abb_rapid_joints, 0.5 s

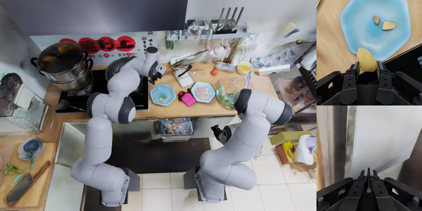R joints -28 37 -4 -151 138 128 -139, 352 -425 270, 68 17 -71, -69 -17 -70, 2. L joints -19 41 -5 -83 4 125 50, 677 27 493, 4 -1 -100, -86 50 -4, 33. Camera -85 6 1531, 47 0 -88, -3 -100 -2
T_ROB_R: MoveAbsJ [-27.6,36.6,-4.2,-151.0,137.6,128.1,-139.5], vmax, fine, tool0;
T_ROB_R: g_MoveTo 1.6;
T_ROB_L: MoveAbsJ [-18.6,40.6,-4.8,-82.8,4.2,125.3,50.4], vmax, fine, tool0;
T_ROB_L: g_MoveTo 32.7;

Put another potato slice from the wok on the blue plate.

T_ROB_R: g_MoveTo 0.0;
T_ROB_L: MoveAbsJ [-22.2,47.8,-5.0,-82.2,4.8,129.3,46.3], vmax, fine, tool0;
T_ROB_L: g_MoveTo 0.3;
